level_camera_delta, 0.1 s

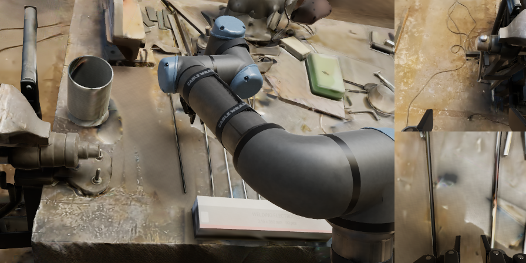R 194 832 809, -1 100 0, 99 0 13, 26. L -437 499 292, -12 87 47, 98 2 21, 88. Camera 881, 17 73 67, 97 -23 0

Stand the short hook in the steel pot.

R452502503499499499499 L500500500500500500501
